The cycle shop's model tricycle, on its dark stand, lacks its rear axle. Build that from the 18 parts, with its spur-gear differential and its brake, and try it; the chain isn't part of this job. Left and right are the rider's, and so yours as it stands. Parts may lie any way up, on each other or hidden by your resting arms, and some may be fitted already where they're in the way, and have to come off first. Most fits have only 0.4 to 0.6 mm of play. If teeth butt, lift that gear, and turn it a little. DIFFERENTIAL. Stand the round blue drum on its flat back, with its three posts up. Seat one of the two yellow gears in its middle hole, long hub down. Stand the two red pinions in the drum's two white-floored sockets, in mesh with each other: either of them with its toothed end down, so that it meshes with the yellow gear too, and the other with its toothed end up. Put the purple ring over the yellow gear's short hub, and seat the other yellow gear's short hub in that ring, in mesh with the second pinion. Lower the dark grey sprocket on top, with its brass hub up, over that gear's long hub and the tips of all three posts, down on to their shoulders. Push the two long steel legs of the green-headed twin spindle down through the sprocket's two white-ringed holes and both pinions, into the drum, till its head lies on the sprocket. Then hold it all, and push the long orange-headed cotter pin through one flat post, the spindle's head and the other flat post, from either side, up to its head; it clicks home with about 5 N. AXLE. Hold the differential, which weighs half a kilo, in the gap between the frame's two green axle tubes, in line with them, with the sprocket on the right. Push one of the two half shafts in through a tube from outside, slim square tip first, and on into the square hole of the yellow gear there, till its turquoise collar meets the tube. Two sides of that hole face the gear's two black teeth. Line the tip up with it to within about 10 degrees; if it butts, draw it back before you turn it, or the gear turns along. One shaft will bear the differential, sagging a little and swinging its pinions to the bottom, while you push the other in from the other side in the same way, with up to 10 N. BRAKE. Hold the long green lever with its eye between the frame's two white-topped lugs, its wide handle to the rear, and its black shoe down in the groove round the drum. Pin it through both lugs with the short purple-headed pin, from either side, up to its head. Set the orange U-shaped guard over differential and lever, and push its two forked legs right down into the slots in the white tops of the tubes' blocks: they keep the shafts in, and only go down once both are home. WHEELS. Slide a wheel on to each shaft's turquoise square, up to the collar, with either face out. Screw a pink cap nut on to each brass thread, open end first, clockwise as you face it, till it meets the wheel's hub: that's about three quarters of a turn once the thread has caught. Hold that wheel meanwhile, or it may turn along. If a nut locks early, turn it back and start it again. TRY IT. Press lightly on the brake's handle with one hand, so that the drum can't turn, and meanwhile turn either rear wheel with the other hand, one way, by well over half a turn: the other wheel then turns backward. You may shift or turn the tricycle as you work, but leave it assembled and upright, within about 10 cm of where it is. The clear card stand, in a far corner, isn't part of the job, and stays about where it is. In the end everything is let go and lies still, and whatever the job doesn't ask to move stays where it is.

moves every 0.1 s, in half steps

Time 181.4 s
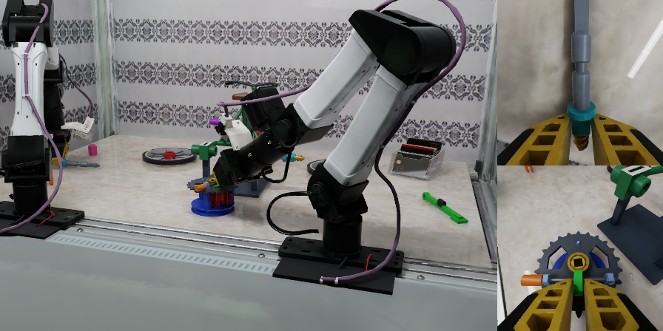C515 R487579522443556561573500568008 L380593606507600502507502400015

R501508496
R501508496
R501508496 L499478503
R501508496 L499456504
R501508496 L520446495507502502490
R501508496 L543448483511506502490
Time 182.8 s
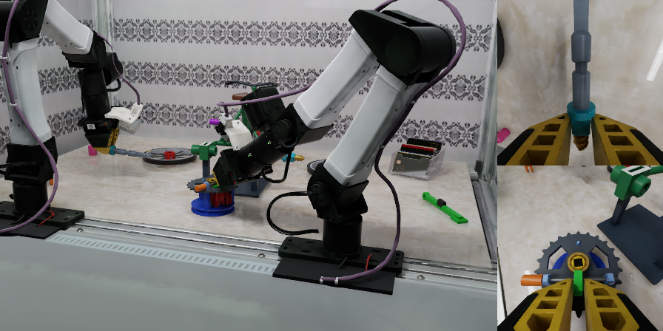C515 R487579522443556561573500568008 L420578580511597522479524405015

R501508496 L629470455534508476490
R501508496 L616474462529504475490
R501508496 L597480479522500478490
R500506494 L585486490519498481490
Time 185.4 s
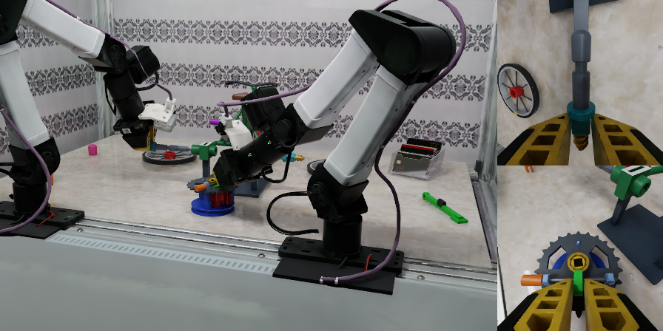C515 R487579522443556561573500568008 L444574572526589537477543412015

R501508496 L520502491
R501508496 L516502492
R501508496 L517502494
R501508496 L520502495
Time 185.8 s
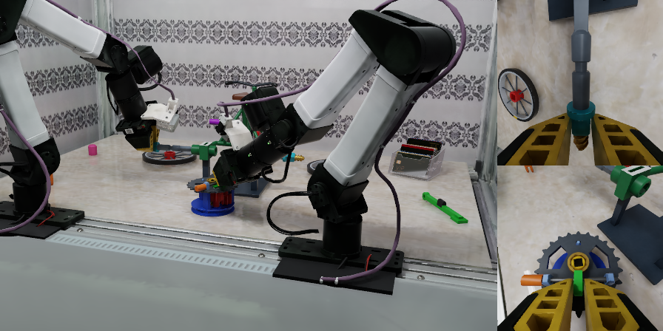C515 R487579522443556561573500568008 L446574570528589536477542412015

R500508494 L516502499
R501508496 L517502500
R501508496 L520502502
R501508496 L518502502
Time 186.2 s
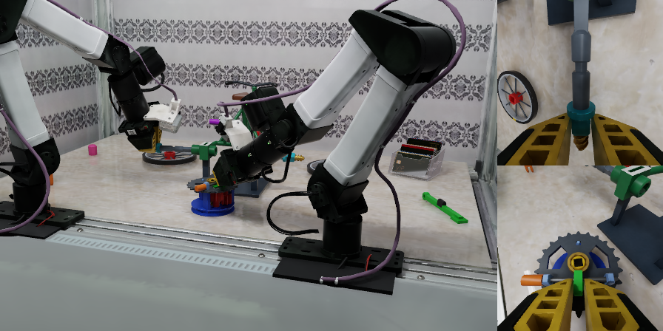C515 R487579522443556561573500568008 L448574570528589536477542412015

R501508496 L522500501
R501508496 L522498501
R501508496 L520498502
R501508496 L520498502
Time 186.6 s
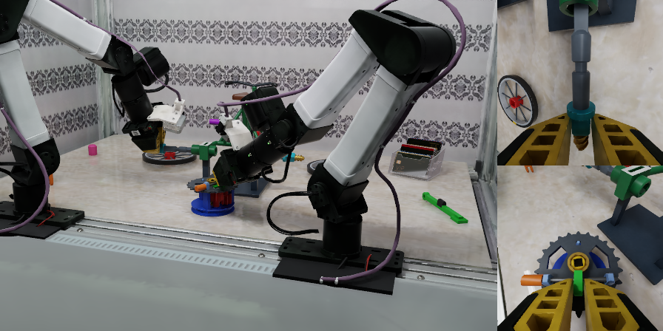C515 R487579522443556561573500568008 L450575569528589536478542412015

R501508496 L520498502
R501508496 L517498500
R501508496 L519498500
R501506496 L519498500
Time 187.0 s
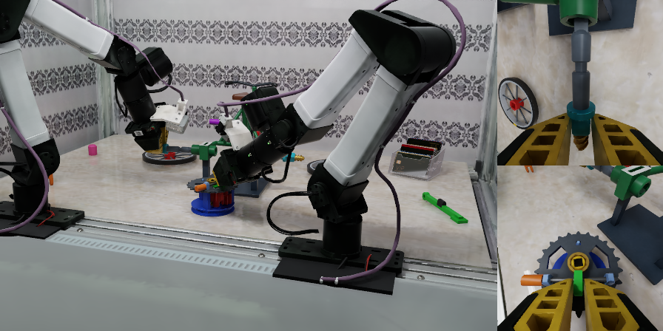C515 R487579522443556561573500568008 L452575569529589536478543412015

R501508496 L518498502
R501508496 L520498502
R501506496 L521498499
R501508496 L517496500
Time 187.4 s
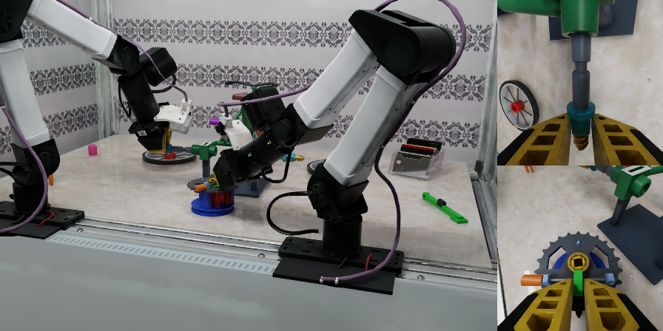C515 R487579522443556561573500568008 L454574568528589536478543412015

R501508496 L519498500
R501506496 L523500498
R501508496 L519500500
R501508496 L518500498499500503500
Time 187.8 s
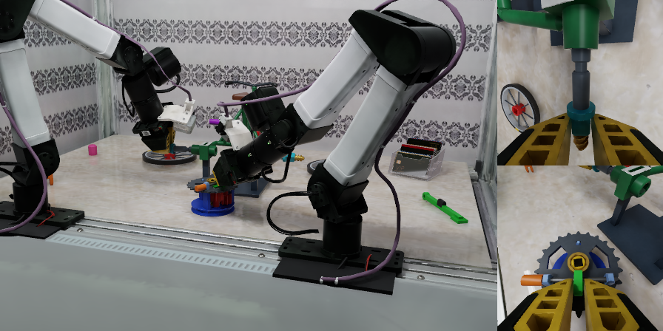C515 R487579522443556561573500568008 L456574568529589536478543412015

R500508494 L518500498
R500508494 L518498498
R501508496 L515500499
R501508496 L509500501
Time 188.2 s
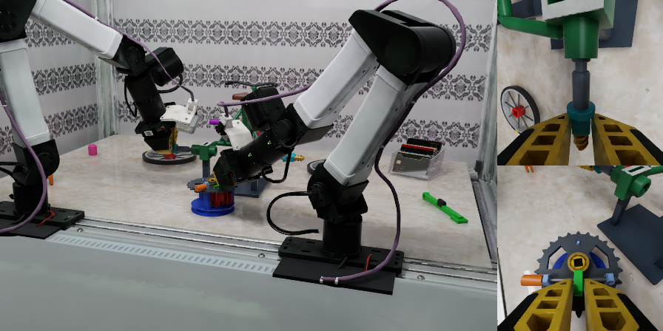C515 R487579522443556561573500568008 L457574568529589536478543412015

R501508496 L509498501
R501506496 L509498501
R501508496 L507500502
R501508496 L504500501
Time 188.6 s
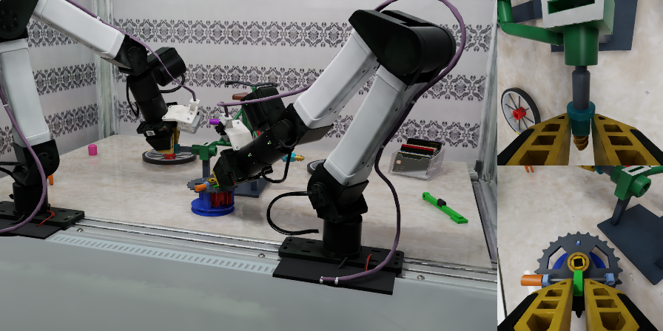C515 R487579522443556561573500568008 L458574567529589536477542412015

R501508496
R501506496
R501506496
R501508496
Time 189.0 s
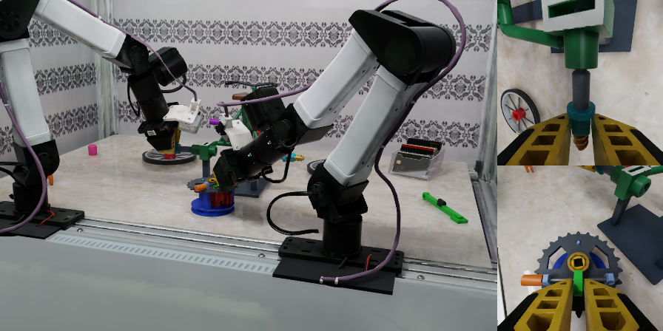C515 R487579522443556561573500568008 L459574567528589535477542412015

R501508496
R501508496
R501508496
R501508496
R501506496
R501508496
R501508496
R501508496
R501508496
R504508494495500498492 L499498503499504496500
R506510494494500496492 L501498502497506492500
R504488494495500498492 L503498501497508486500
R501466496494500500492 L506496500496512482500
R500442500493506511492 L506496498496516476500
R498422507493514522492 L506494498496518470500
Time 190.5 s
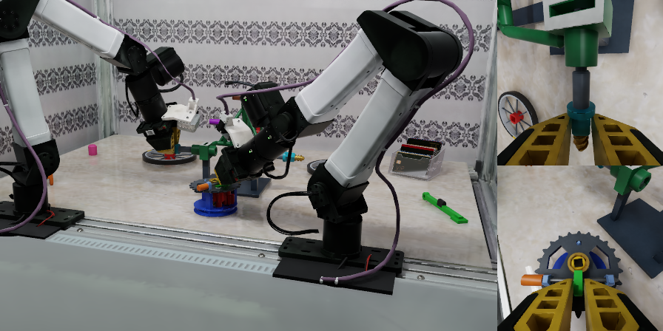C515 R489578521446560558574502567008 L458574567533589532477540411015

R497418516491524541492 L508494497496520465500
R494412525490532556492 L508494497496520465500
R491410530490540569492 L506492498496520465500
R488410532493542577492 L506492498498522463500
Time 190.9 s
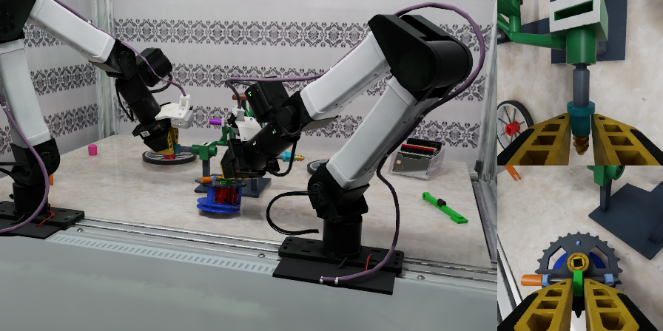C515 R491576521447561559582520553008 L459575567546585526477539411015

R486410532494544580492 L507490495498522463500
R488410534495546584492 L507490495498522463500
R486408534494546587492 L505490496498520465500
R486406532495546589492 L505488496500520462500
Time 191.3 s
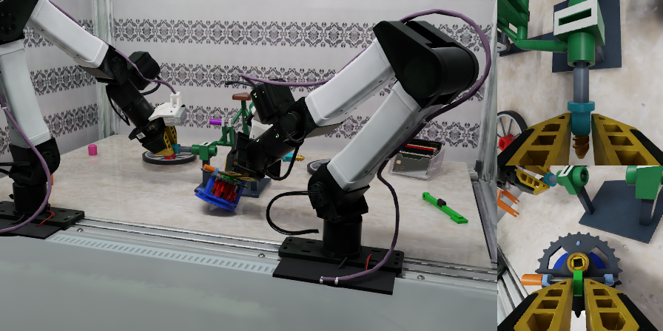C515 R493575522448555566584546528008 L459575567559579519477539411015

R483404531495546591492 L504488494500520464500
R485402531498546592492 L502488495500520464500
R486400532500546591492 L502488495501518466500
R483398531500546591492 L503490497502518468500
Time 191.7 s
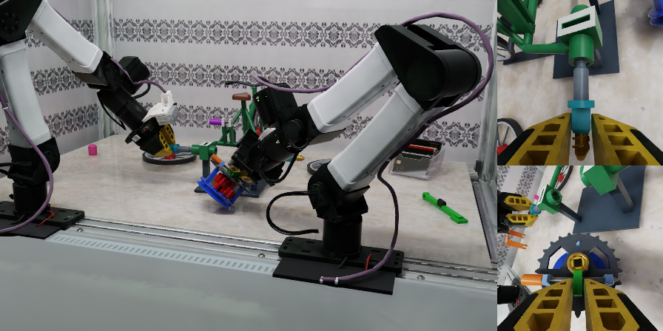C515 R495575524453550572572569499008 L458575568568572514478538410015

R483394529502546592492 L505490496502518470500
R483390531503548594492 L507490495501516472500
R485386535505550594492 L505492496502514476500
R488380538506550595492 L505492496503512478500
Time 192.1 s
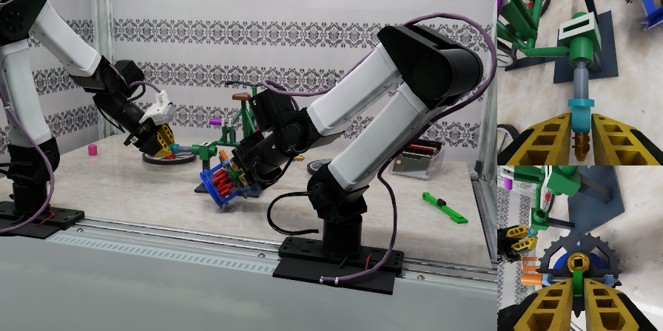C515 R496576524459550576550582474008 L458575568573567510477538410015

R485374541510552596492 L505492496504510482500
R483366544513552597492 L505492496505510483500
R481360549518548595492 L505492496506508485500
R477354557524542593492 L505492496506508485500
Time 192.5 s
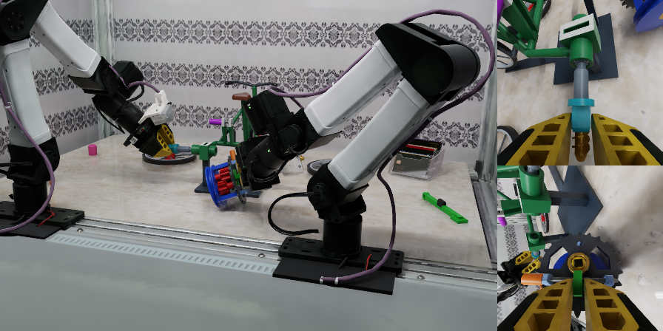C515 R498577524466551579523586455008 L458575568575566509478538410015

R480372564529534577492 L502492495506508485500
R482390570534526560492 L505492496504508488500
R481388562539518550492 L503492497503506490500
R480384553539514546492 L503492497502506493500
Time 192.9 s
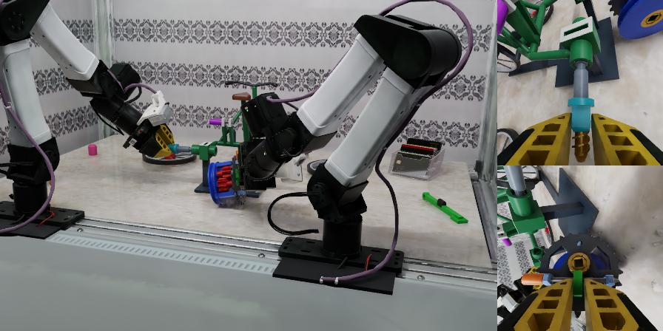C515 R498578528469549581508587451008 L458575568578563509478541411015

R478382541540508541492 L505492496501504496500
R478382539539508539492 L505494496
R477382538539506539493 L505494496
R477382538538506538493 L505494496
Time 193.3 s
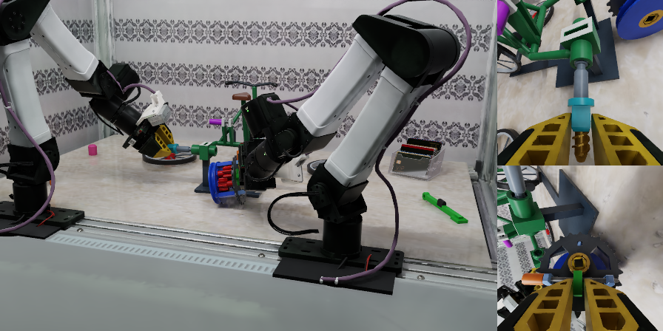C515 R498578528470549582507587451008 L458575568578562509478541412015

R477384538538506538493 L505494496
R474384536538506538493 L505494496
R474388534538504536493 L505494496
R477396531535504532492 L503496497
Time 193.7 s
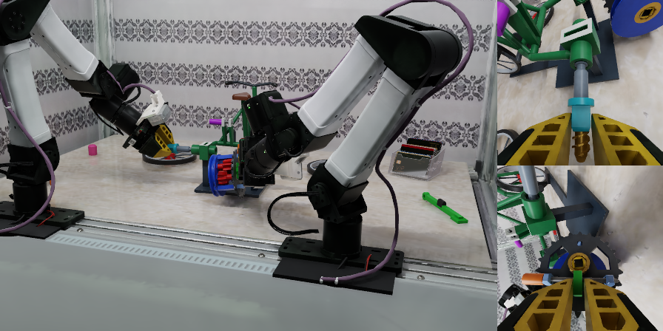C515 R498575530469544584502589455008 L458575568578562509477541412015

R478408527531502527493 L504494499
R479422524526500525493 L502496499
R481436519522500520493 L502496499
R486452513516500516493
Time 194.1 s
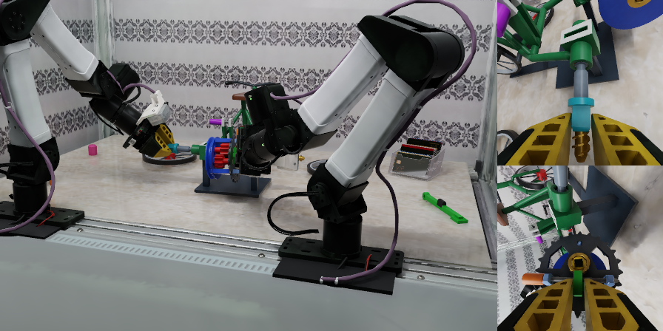C515 R496567532467535588495592462008 L458575567578562509477541412015

R490466508512500511493
R491478505507498508493
R494488502504498505493
R494494500
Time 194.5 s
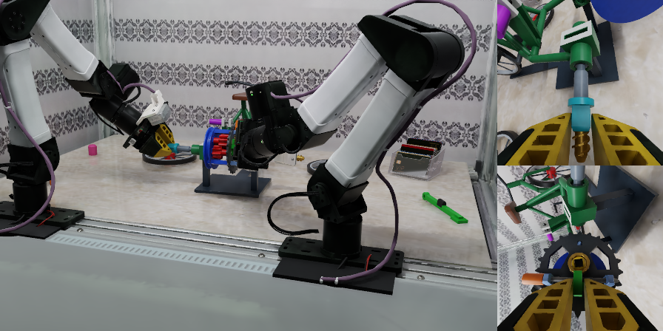C515 R495564533466530589491594466008 L458574567579561508477541412015

R496498499
hold
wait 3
R496506506506496500493
R494508513511492501493
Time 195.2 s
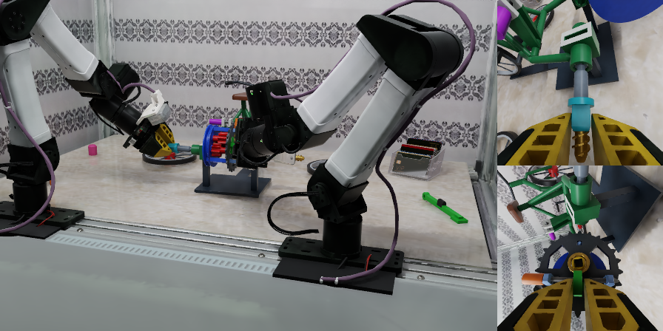C515 R495563534466528590490594467008 L458574567579561508477541412015

R498512518510492499493
R506518517508494497493
R508520512505494496493
R508524510502494495493
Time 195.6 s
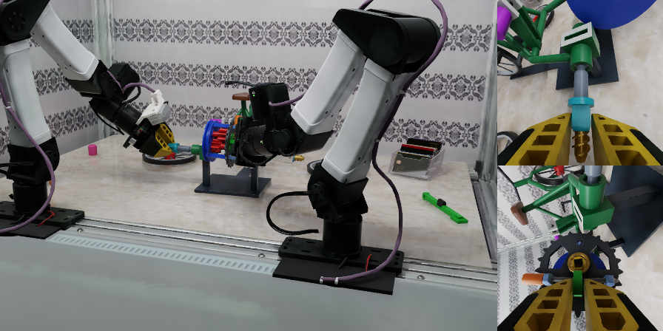C515 R495562539464523591488595471008 L458574567579561508477541412015

R509528507499494492493
R513532508499496490493
R515536507496498489493
R517540507495502487493
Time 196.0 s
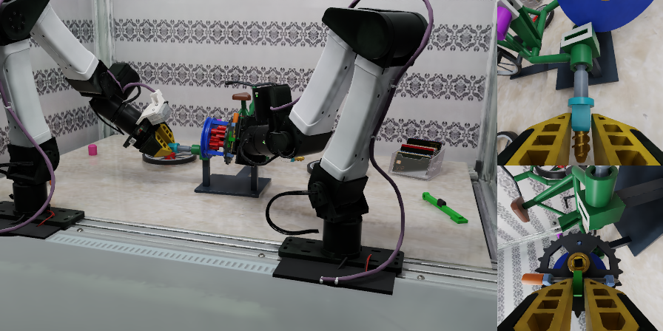C515 R494562541461520590486595473008 L458574567579561508477541412015

R522544507493504486493
R525548510490506484493
R523550507490504484493
R522552503488504483493
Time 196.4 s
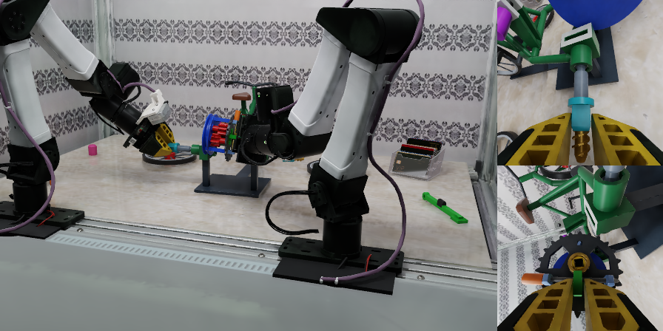C515 R494561542461517590484596476008 L458574567579561508477541412015

R519554500485504482493
R518556496485504482493
R518556496485504482493
R518556496485504482493
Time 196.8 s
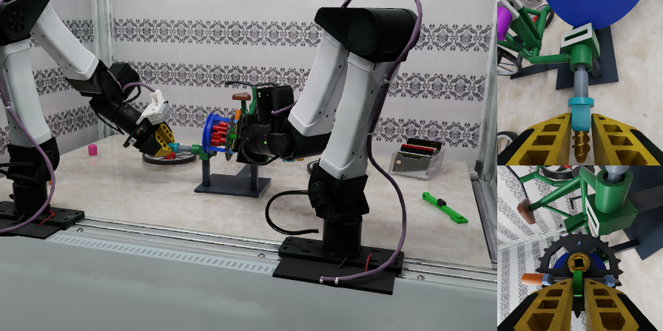C515 R495561543461516590484596476008 L458574567579561508477541412015

R518556496485504482493
R518556496485504482493
R518556496483504482493
R517558494483504482493
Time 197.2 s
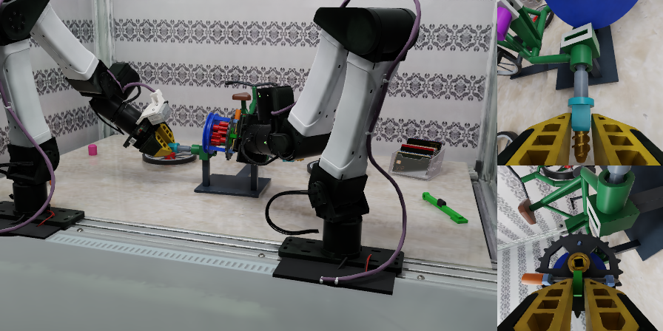C515 R495560543461516591484596477008 L458574567579561508477541412015

R517558494483504482493
R509554482483506482493
R501548472481506481493
R504550475481508481493
R511548482483506482493
R515546495485506486493
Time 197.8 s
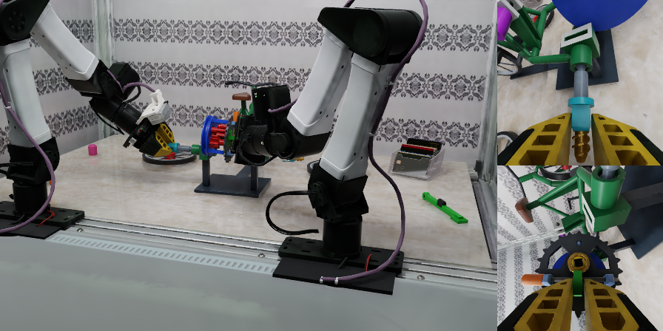C515 R494561541462518591487596475008 L458574567579561508477541412015

R515546501485506488493
R514548504487504487493
R515550506487504487493
R518552509485504486493
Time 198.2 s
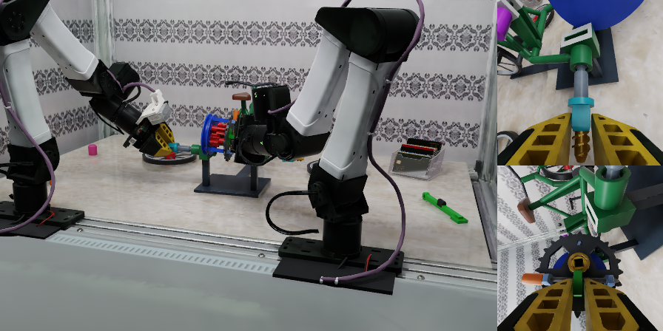C515 R494561542463516591485596477008 L458574567579561508477541412015

R518556509484504484493
R516560509482502485493
R516562509481502483493
R515566507481502481493
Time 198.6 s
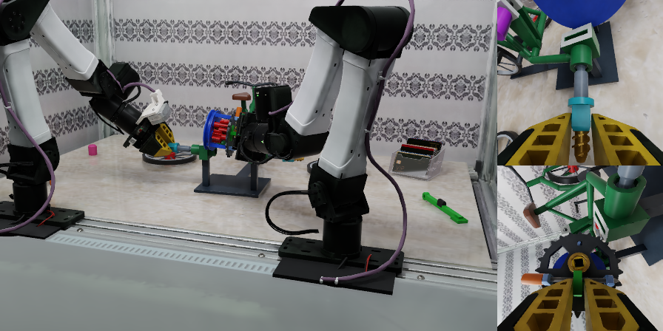C515 R495559545464514592483596479008 L458574567579561508477541412015

R514572504478500480493
R513576502478498480493
R513578500476498481493
R512580498476498479493
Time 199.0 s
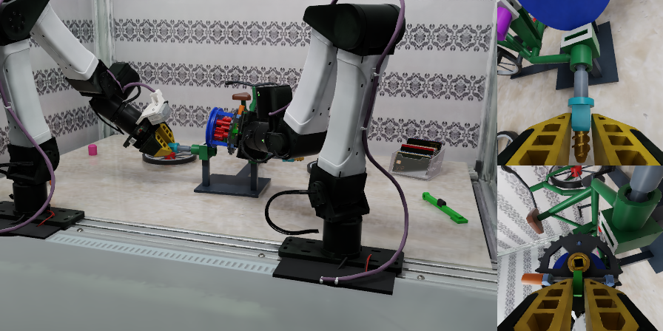C515 R496559548465512593482596480008 L458574567579561508477541412015

R509582495476496479493
R509584495476496479493
R509586495476496479493
R509588495474494479493
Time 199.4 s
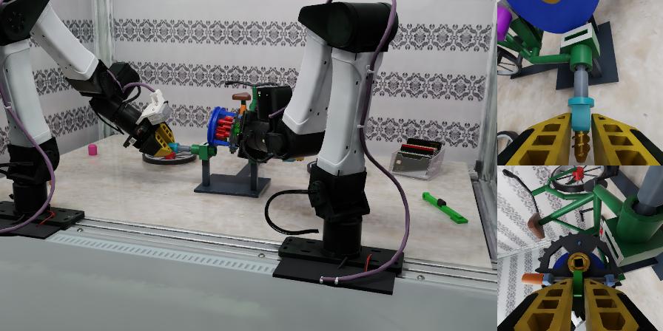C515 R497559551466511593482597482008 L458574567579561508477541412015

R510588492473496478493
R508588487473494478493
R505588483471494478493
R505588483471496478493
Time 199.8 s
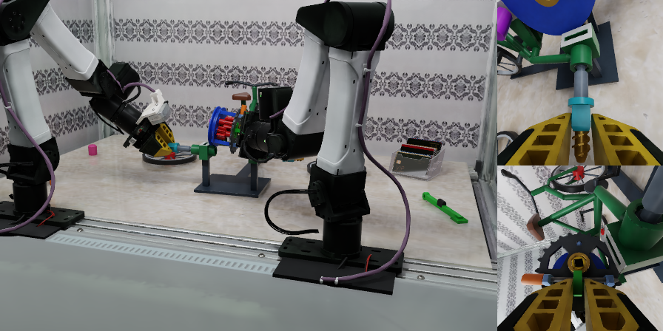C515 R497559552465511593481597482008 L458574567579561508477541412015

R507586483471496478493
R507586483471496478493
R507586483471496478493
R507586483473496478493
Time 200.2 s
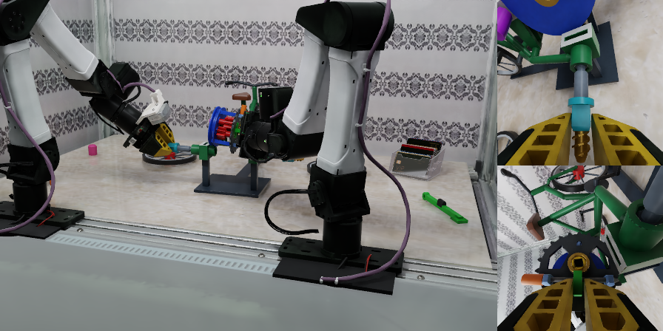C515 R497559552465511593482597482008 L458574567579561508477541412015

R507586483471498478493
R506584481471498478493
R506584481470498481493
R506584481470498481493
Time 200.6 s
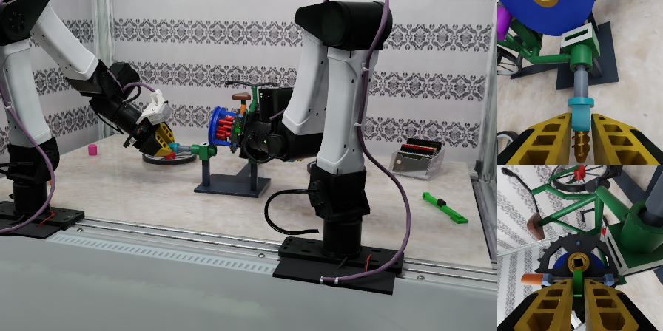C515 R497559552465510593483597483008 L458574567579561508477541412015

R505586479469500479493
R505588479468500480493
R504584480468500481493
R504584480466502482492
R504584480466502482493
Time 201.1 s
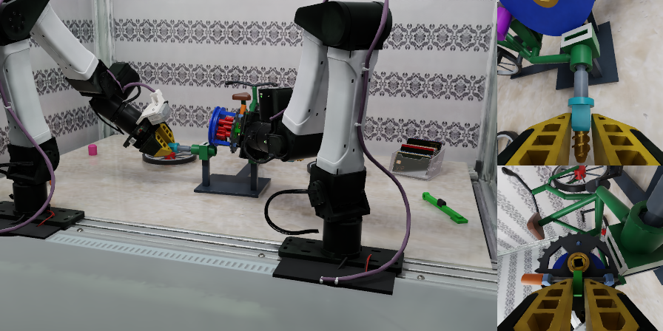C515 R497559552465510593483597483008 L458574567579561508477541412015

R504584480468502481493
R504584480466500482493
R504584480466500482492
R504584480466500482492
R504584480466500482492
R504584480466500482492
R504584480466500482492
R505586479466500480492
R505588479466500480492
R505588479466500480492
R505588479466500480492
R505588479466500480492
R505588479466500480492
R505588479466500480492
R505588479466500480492
R505588479466500480492
R505588479466500480492
R505588479464502481492
R505588479463502479492
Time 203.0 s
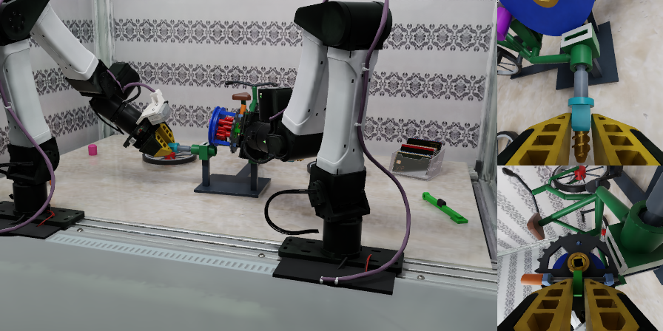C515 R497559552466510593483597483008 L458574567579561508477541412015

R505588479463502479492
R505588479463502479492
R505590479464502481492
R505590479464502481492
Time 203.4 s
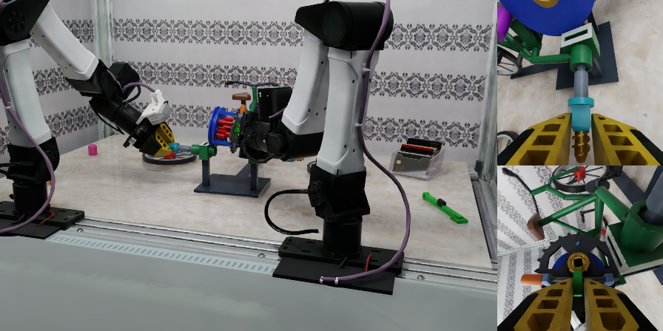C515 R497559552466511593483597482008 L458574567579561508477541412015

R505590479464500481492
R505588479464500481492
R505590479464500481492
R505590479464500481492
R505588479464500481492
R505588479464500481493
R505588479464500481493
R505588479464500481493
R505588479464500481493
R505588479464500481493
R505588479464500481493
R505588479464500481493
R505588479464500481493
R505588479464500481493
R505588479464500481493
R505588479464500481493
R505588479464500481493
R505588479464500481493
R505588479464500481493
R505588479464500481493
R505588479464500481493
R505588479464500481493
R505588479464500481493
R505588479464500481493
R505578479463500479493
R504568480460500476493
R504546480461500478493
R502526480465500478493
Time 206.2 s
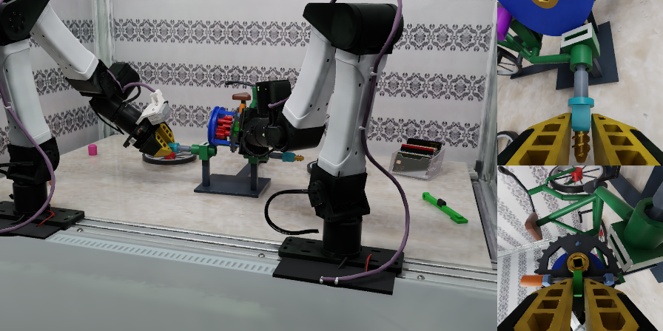C515 R497558552466517593487596477008 L458574567579561508477541412015

R503508478471500483493
R502494476476500487493
R505492477482500491493
R505488479488500496493
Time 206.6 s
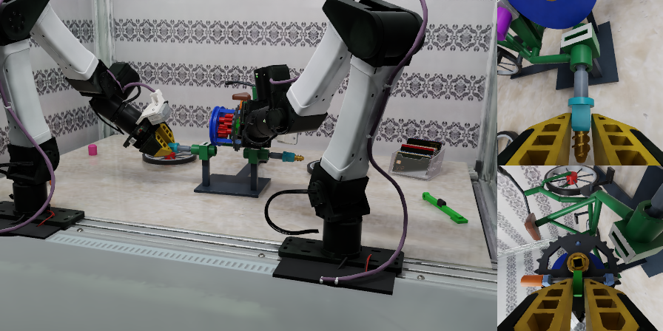C515 R498557550468527591492595469008 L458574567579561508477541412015

R507490483493500498493
R509484489
R501440502515502514493
R498432505519504517492
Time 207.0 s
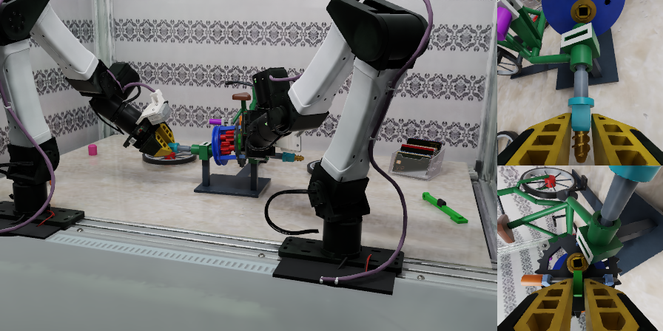C515 R499564547468539587501591460008 L458574567579561508477541412015

R498432507519504519492
R498432507517506519492
R498430507517506519492
R498432507517506519492
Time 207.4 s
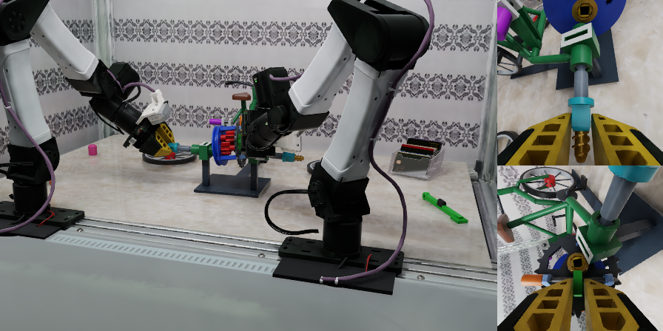C515 R499564547468539586501591459008 L458574567579561508477541412015

R499432511519506519492
R501434515519506519492
R501436515520506516492
R499438515522506514492
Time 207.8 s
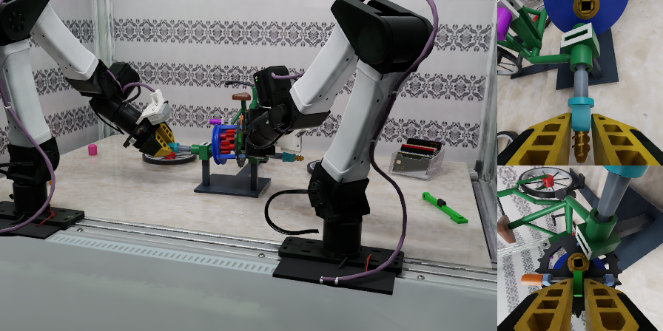C515 R499563546467538586498591459008 L458574567579561508477541412015

R499440515521504512492
R497452516518504509492
R496462514515504506492
R496470512512502504492
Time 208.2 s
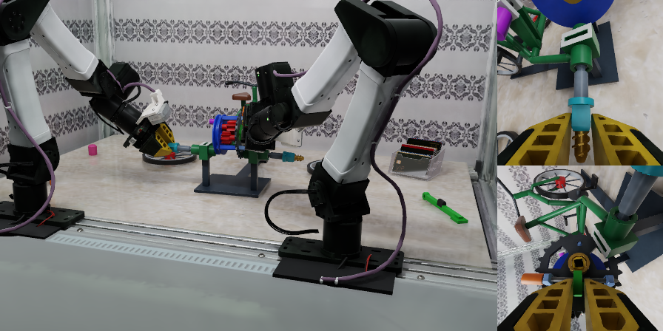C515 R500559547468533589494593464008 L458574567579561508477541412015

R497476510510500503492
R496482508505500502492
R493490505
R492494503
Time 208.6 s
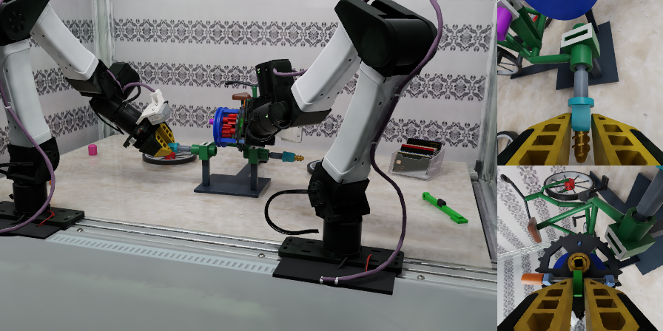C515 R500556548470529591492594467008 L458574567579561508477541412015

R494502500
R495506498
R493508498
R495508498
R492510496500496500492
R489514493503494501492
R489518491
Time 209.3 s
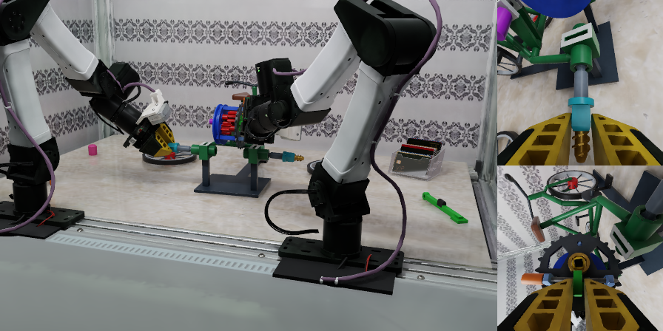C515 R500554549469527591491595469008 L458574567579561508477541412015

R490526489
R490536484
R493548479497494497492
R494554477496496495492
